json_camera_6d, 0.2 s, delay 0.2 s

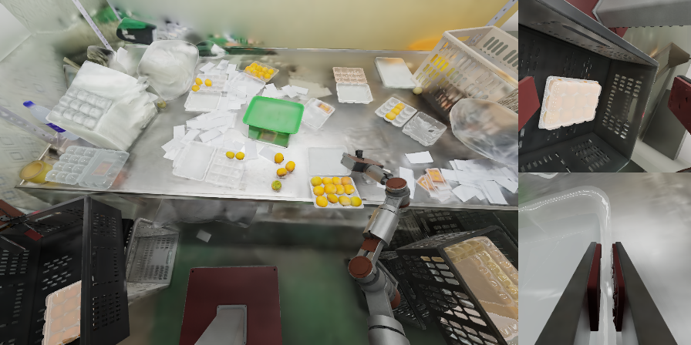R 447 -89 867, -16 -45 88, 97 11 23, 5. L -765 232 555, 51 77 39, 49 12 -87, 84. Camera 764, 0 -46 -89
{"right": {"position": [0.447, -0.089, 0.867], "rotation": [0.204, -0.885, -0.418, 0.966, 0.112, 0.234], "gripper": 0.005}, "left": {"position": [-0.765, 0.232, 0.555], "rotation": [0.710, -0.631, 0.314, 0.486, 0.115, -0.866], "gripper": 0.084}}

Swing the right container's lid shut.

{"right": {"position": [0.450, -0.096, 0.838], "rotation": [0.199, -0.781, -0.592, 0.966, 0.054, 0.253], "gripper": 0.003}, "left": {"position": [-0.765, 0.232, 0.555], "rotation": [0.710, -0.631, 0.314, 0.486, 0.116, -0.866], "gripper": 0.084}}
